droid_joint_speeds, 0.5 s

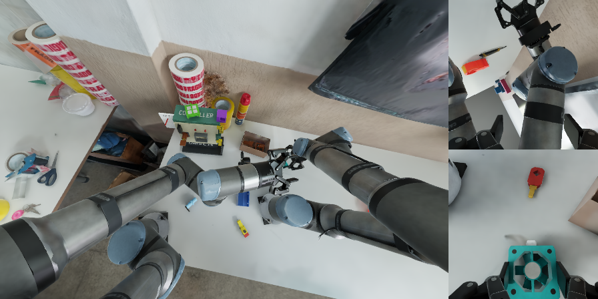R joints -113 -87 -142 -58 115 -126, 232 -422 33, -8 49 -87, 99 16 0, 60. L joints -137 -94 -134 33 52 -143, 139 -280 343, 7 -98 -20, 88 -3 47, 77. Camera 69 6 762, 37 -13 -92, -15 -99 7

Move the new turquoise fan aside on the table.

[0.01, -0.02, 0.00, 0.01, 0.00, 0.00, 0.13, 0.00, 0.00, 0.00, 0.00, 0.00, 0.00, 0.11]
